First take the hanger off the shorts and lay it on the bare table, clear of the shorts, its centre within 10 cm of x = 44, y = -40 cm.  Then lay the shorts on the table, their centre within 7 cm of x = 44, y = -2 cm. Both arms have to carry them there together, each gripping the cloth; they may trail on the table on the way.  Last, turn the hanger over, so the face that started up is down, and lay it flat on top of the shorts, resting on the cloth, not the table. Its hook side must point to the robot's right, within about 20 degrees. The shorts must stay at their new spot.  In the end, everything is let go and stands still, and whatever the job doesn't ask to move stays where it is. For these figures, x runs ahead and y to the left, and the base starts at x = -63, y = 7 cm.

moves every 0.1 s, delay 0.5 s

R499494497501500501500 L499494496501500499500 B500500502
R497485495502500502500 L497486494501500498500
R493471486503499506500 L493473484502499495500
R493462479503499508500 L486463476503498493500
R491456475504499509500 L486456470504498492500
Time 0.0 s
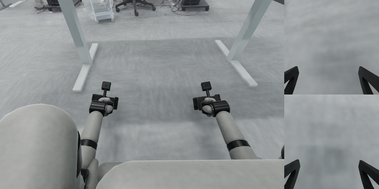C548 R585659383515567573598478500089e573606266 L444658385490566574598519496089e453605267

R489456473504499510500e494509470 L489458467503499491500
R489462475504499509500e492508475 L492464471502499492500
R491468480503499508500 L493470476502499494500
R492479487502499506500 L497480485501500496500
R496485492502500504500 L497487491501500497500
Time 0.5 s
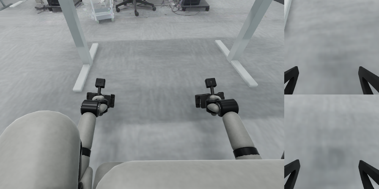C548 R582646378509564576599487500089e575608259 L442646378493563577599511499089e451607259

R497494497 L500494496
R498498499 L499497498
hold
hold
L500498500
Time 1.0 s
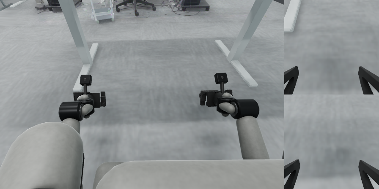C548 R578630368500561579600498501089e573610249 L438630367498560580600501502089e450608247

L500498500
hold
hold
R500492500e500493500 L499493500e499493500
R500486500e500486500 L500486500e499486500
R500479501e501481501 L500480501e499481500
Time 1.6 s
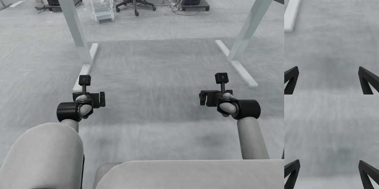C548 R578629367499560580600500501089e573610248 L438630366499560580600499501089e450608247

R501478501e501479501 L498479501e500479500
R502477501e500476500 L498477501e500476500
R501476501e500476500 L498476501e500477500
R501476501e501477501 L498477501e500477500
R501477501e501477501 L498477501e500478500
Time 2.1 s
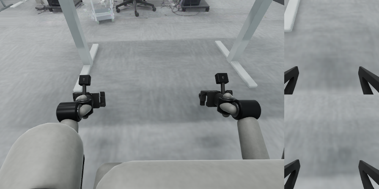C548 R577629367498561579600501501089e572610248 L439629366500560580600498501089e450608247

R501477501e500478501 L498477501e500478500
R501477502e500478501 L498478501e500478500
R501477502e501477501 L498478501e500478500
R501476502e501477501 L498477501e500478500
R502477501e500477501 L498477501e500478500
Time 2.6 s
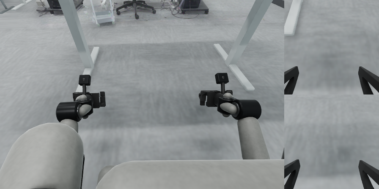C548 R577629367498561579600501501089e572610248 L439629366500560580600498501089e449609247

R501478501e500478500 L498477501e500478500
R501477501e501478501 L498477501e500478500
R501476502e501477501 L498478501e500478500
R501477501e500477501 L498478500e500478500
R501477501e500477501 L498478500e500477500
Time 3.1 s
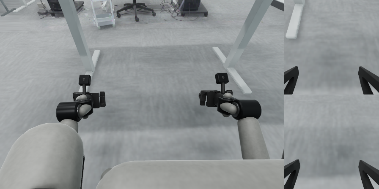C548 R577629367498561579600501501089e572610248 L439629366500560580600498501089e449609247

R501477501e501477501 L498478501e500478500
R501476502e501477501 L498477501e500478501
R501476502e501478501 L498477501e500478501
R501477501e500478501 L498478501e500478501
R501477501e500478500 L497478501e500478501
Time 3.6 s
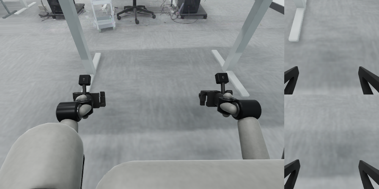C548 R577629367498561579600501502089e572610248 L439629366500560580600498501089e449609247

R501477501e501477501 L498478501e500477500
R501477502e501477501 L498478501e500477500
R502476502e500477501 L498477501e500477500
R501477501e500478501 L498477501e500478500
R501477501e500478500 L498477501e500478500
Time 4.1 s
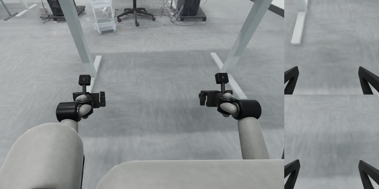C548 R577629367498561579600501502089e572610248 L439629366500560580600498501089e449609247

R501477501e501478501 L498478501e500478500
R501477502e501477501 L498478501e500478500
R501477502e501477501 L498477501e500478500
R502477501e500478501 L498477501e500478500
R501477501e500478500 L498478501e500478500
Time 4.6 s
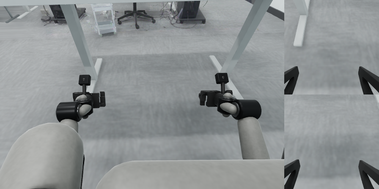C548 R577629367498561579600501502089e572610248 L439629366500560580600498501089e449608247

R501477501e501477501 L498478500e500478500
R501477502e501477501 L498477500e500477500
R502477501e500477501 L498478501e500477500
R501477501e500478501 L498478501e500478501
R501476502e501478501 L498477501e500478500
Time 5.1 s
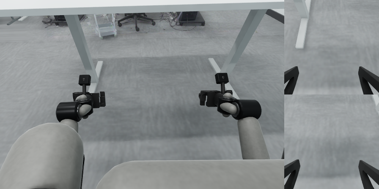C548 R577629367498561579600501502089e572610248 L439629366500560580600498501089e449608247

R501477502e501478501 L498478501e500478500
R501477501e501477501 L498478501e500477500
R501477501e500477500 L498477501e500477500
R502477501e500478501 L498477501e500478500
R502477502e501478501 L498478501e500478500
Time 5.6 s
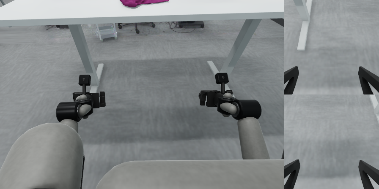C548 R577629367498561579600501502089e572610248 L439629366500560580600498501089e449608247

R501477502e501478501 L498478501e500478500
R501476501e501477501 L498477501e500478500
R502477501e500477501 L498477501e500478500
R502477501e500478501 L498478500e500478500
R501477502e501478501 L498478500e500478500
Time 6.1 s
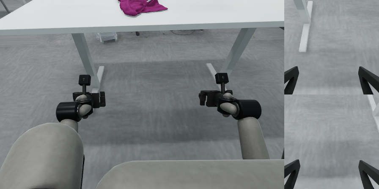C548 R577629367498561579600501502089e572610248 L439629366500560580600498501089e449608247

R501477502e501477501 L498478501e500478500
R501477501e501477501 L498478501e500477500
R502479501e500480500 L498480501e500480500
R501486501e500487501 L498487501e500487500
R502493501e500493500 L498495500e500493500
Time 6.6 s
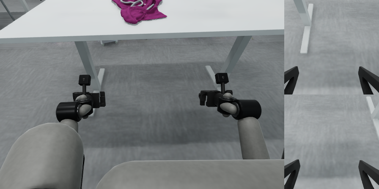C548 R577629367498561579600501502089e572611248 L439629366500560580600498501089e449609247

R501496501e500495500 L498496501e500496500
R501497502e501498501 L499498501e500498500
R501498502e501499501 L499499501e500499500
R501498502 L498498501
L498498501
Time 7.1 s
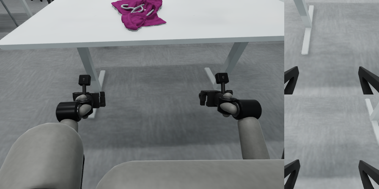C548 R577629367498561579600501501089e572611248 L439629366500560580600498501089e449609247

hold
hold
hold
R501492500e501492500 L500492500e499492499
R501485500e501485500 L500485500e499485500
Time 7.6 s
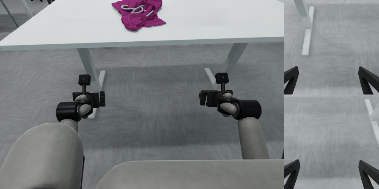C548 R577629367498561579600501501089e572610248 L438629366500560580600499501089e449608247

R500479500e500480500 L501480500e500480500
R500477500e500478500 L501478500e500478500
R500477500e500477500 L501478500e500477500
R500477500e500477500 L501478500e500477500
R501477500e500478500 L501478500e499477500
R501477500e500478500 L501478500e499478500
R500477500e500478500 L501478500e500478500
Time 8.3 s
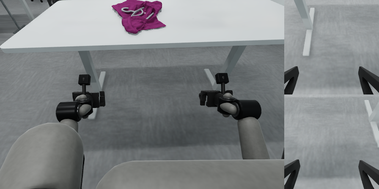C548 R578630367499561579600501501089e572610248 L438629366500560580600499501089e449609247

R500478500e500478500 L501479499e500478500
R500478500e500478500 L501479499e500478500
R500477500e500478500 L501478500e500478500
R501477500e501477500 L501478500e500477500
R501477500e501477500 L501478500e500477500
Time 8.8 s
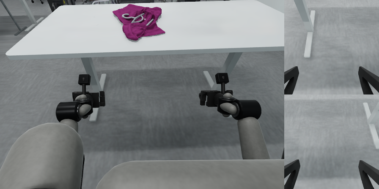C548 R578629367499561580600501501089e572610248 L438629366500560580600499501089e449608247

R500477500e500478500 L501478500e500478500
R500477500e500478500 L501478500e500478500
R500477500e500478500 L501478500e500478500
R501477500e501478500 L501478500e500478500
R501477500e500478500 L501478500e500478500
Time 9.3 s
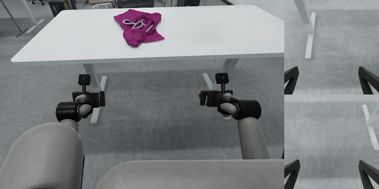C548 R578629367499561580600501501089e572610248 L438629366500560580600499501089e449609247

R500477500e500478500 L501478500e500478500
R500477500e500477500 L501478499e500477500
R500477500e500477500 L501478499e500477500
R500477500e500478500 L501478500e500478500
R500478500e500478500 L501478500e500478500
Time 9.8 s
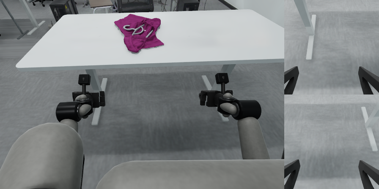C548 R578630367499561580600501501089e572610248 L438629366500560580600499501089e449608247

R500477500e500478500 L501479500e500478500
R501477500e501478500 L501479499e500478500
R501477500e501478500 L501478500e500478500
R500477500e500478500 L501478500e500477500
R500477500e500477500 L501478500e500477500
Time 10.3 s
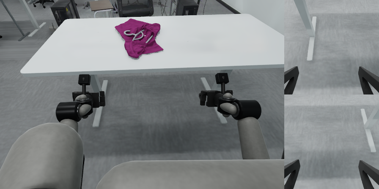C548 R578630367499561580600501501089e572610248 L438629366500560580600499501089e449608247

R500477500e500477500 L501478499e500477500
R500477500e500478500 L501479499e500478500
R501478500e500478500 L501479500e500478500
R501477500e501478500 L501478500e500478500
R500477500e501478500 L501478500e500478500
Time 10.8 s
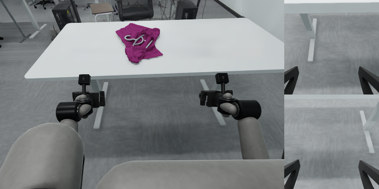C548 R578630367499561580600501501089e572610248 L438629366500560580600499501089e449609247

R500477500e500478500 L501479500e500478500
R500477500e500478500 L501479500e500478500
R500477500e500477500 L501478499e500477500
R500477500e500477500 L501478499e500477500
R500477500e500478500 L501478500e500478500
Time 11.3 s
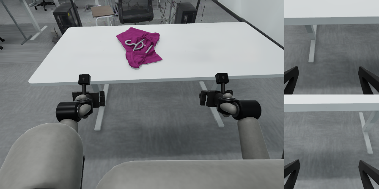C548 R578630367499561580600501501089e572610248 L438629366500560580600499501089e449608247

R500477500e500478500 L501478500e500478500
R500478500e501478500 L501478500e500478500
R500477500e501478500 L501478500e500478500
R500477500e500478500 L501479500e500478500
R500477500e500477500 L501479499e500478500
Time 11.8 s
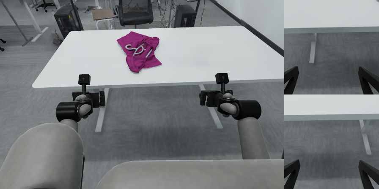C548 R578630367499561580600501501089e572610248 L438629366500560580600499501089e449609247

R499477500e500477500 L501478500e500477500
R500477500e500477500 L501478500e500477500
R500477500e500478500 L501478500e500478500
R500478500e500478500 L501479499e500478500
R500478500e500478500 L501479500e500478500
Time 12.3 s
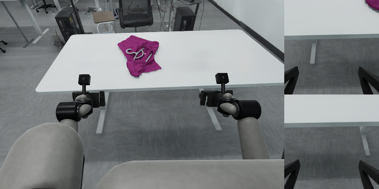C548 R578630367499561580600501501089e572610248 L438629366500560580600499501089e449608247

R500477500e500478500 L501479500e500478500
R500480500e500480500 L501481500e500480500
R500487500e500487500 L501488499e500487500
R500493500e501494500 L501495499e500494500
R500497500e501498500 Le500498500
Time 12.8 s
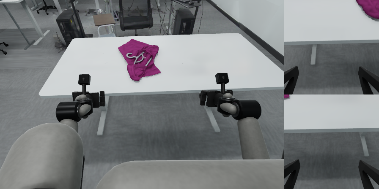C548 R578630367499561580600501501089e572611248 L438629366500560580600499501089e449609247

Re500499500 Le500499500
Re500499500 Le500499500
hold
hold
hold
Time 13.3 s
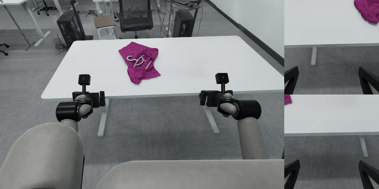C548 R578630367499561580600501501089e572610248 L438629366500560580600499501089e449609247

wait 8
B505501500
B510503499
B514504499
B518505499
B518506499
B519506498
B519506499
B519506498
B518507498
B518507498
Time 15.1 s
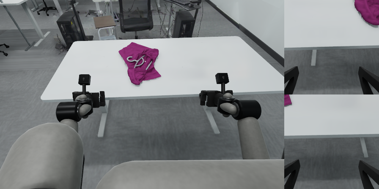C548 R578630367499561580600500501089e572610248 L438629366500560580600499501089e449608247

B518507499
B518506499
B519506498
B519506498
B519506498
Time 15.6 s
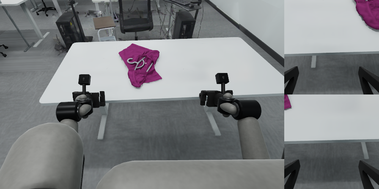C548 R578630367499561580600500501089e573610248 L438629366500560580600499501089e449608247

B519507498
B518507499
B518507499
B518506498
B518506498
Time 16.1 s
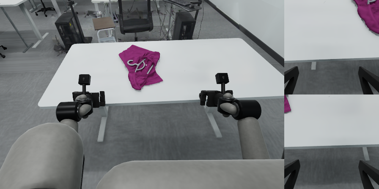C548 R578630367499561580600500501089e572610248 L438629366500560580600499501089e449608247

B519506498
B519506498
B519506498
B519506499
B518507499
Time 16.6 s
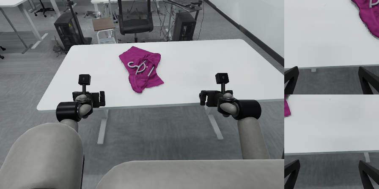C548 R578630367499561580600500501089e572610248 L438629366500560580600499501089e449609247

B518507499
B518507498
B518506498
B518506498
B519506498
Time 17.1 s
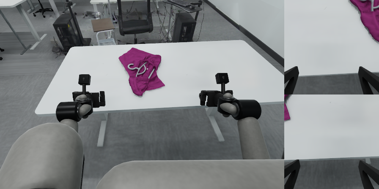C548 R578630367499561580600500501089e572610248 L438629366500560580600499501089e449609247

B519506499
B519506499
B519506499
B518507498
B518507498
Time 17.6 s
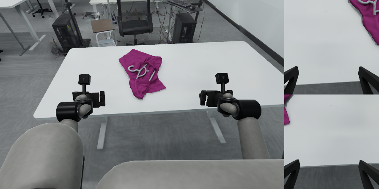C548 R578630367499561580600500501089e572610248 L438629366500560580600499501089e449609247

B518507498
B518506498
B519506499
B519506499
B519506498
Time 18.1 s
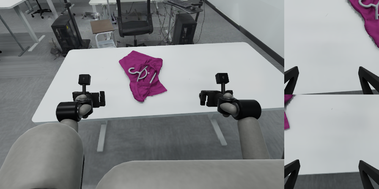C548 R578629367499561580600500501089e573610248 L438629366500560580600499501089e449609247

B518507498
B518507498
B518507498
B518506498
B519506498
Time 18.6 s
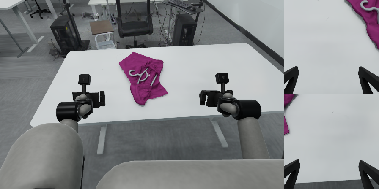C548 R578629367499561580600500501089e572610248 L438629366500560580600499501089e449609247

B519506499
B519506499
B518506499
B518506498
B518507498
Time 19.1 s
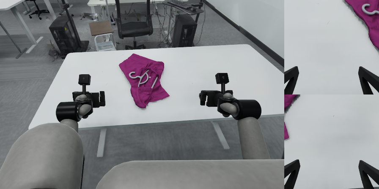C548 R578629367499561580600500501089e572610248 L438629366500560580600499501089e449609247

B518507498
B519507498
B519506499
B519506499
B518506498
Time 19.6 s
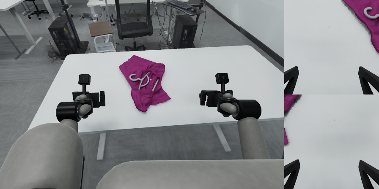C548 R578629367499561580600500501089e572610248 L438629366500560580600499501089e449609247

B518506498
B518507498
B518507498
B519507499
B519506499
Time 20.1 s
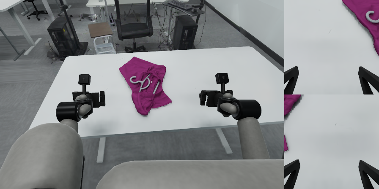C548 R578629367499561580600500501089e572610248 L438629366500560580600499501089e449609247

B519506499
B519506498
B518506498
B518506498
B518506498
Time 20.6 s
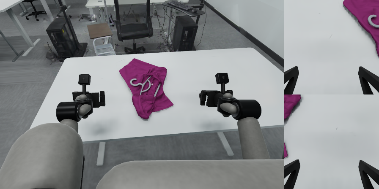C548 R578629367499561580600500501089e573610248 L438629366500560580600499501089e449608247

B518507499
B518507499
B519507498
B519506498
B519506498
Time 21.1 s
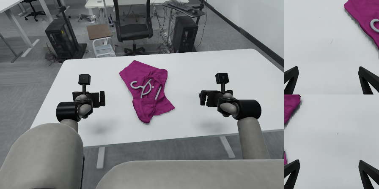C548 R578629367499561580600500501089e572610248 L438629366500560580600499501089e449608247

B518506498
B518506498
B518507499
B518507499
B519507499
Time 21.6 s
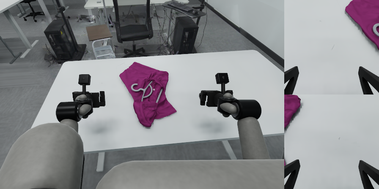C548 R578629367499561580600500501089e572610248 L438629366500560580600499501089e449608247

B519506498
B519506498
B518506498
B518506498
B518507499
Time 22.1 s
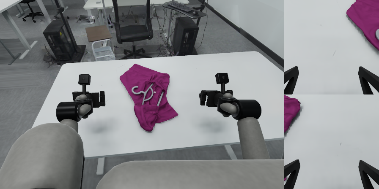C548 R578629367499561580600500501089e573610248 L438629366500560580600499501089e449608247

B518507499
B519507498
B519506498
B519506498
B518506499
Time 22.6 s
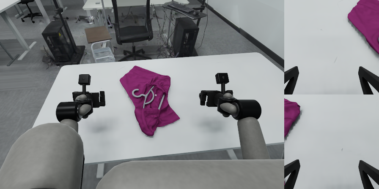C548 R578629367499561580600500501089e572610248 L438629366500560580600499501089e449608247

B518506499
B518506498
B518506498
B519507498
B519507498
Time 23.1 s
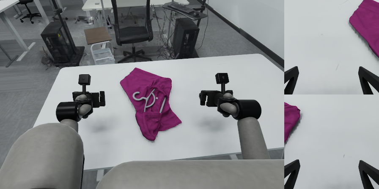C548 R578629367499561580600500501089e572610248 L438629366500560580600499501089e449608247

B519507499
B518507499
B518506498
B518506498
B518506498
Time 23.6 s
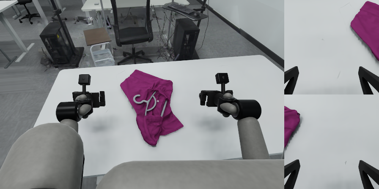C548 R578629367499561580600500501089e573610248 L438629366500560580600499501089e449608247

B519506498
B519506498
B514505499
B509504500
hold
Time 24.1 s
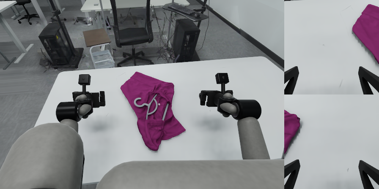C548 R578629367499561580600500501089e572610248 L438629366500560580600499501089e449608247

hold
hold
hold
R491501500499499500500
R483502500497498500500
